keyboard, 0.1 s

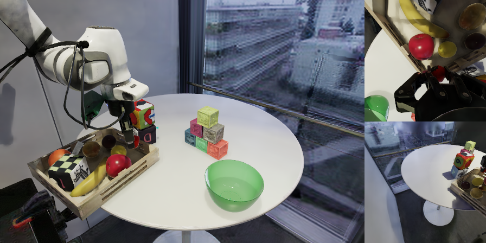R -171 391 580, 5 100 6, -36 -4 93, 39. Camera 483, 0 48 88, 100 0 0

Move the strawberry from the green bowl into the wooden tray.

> x39
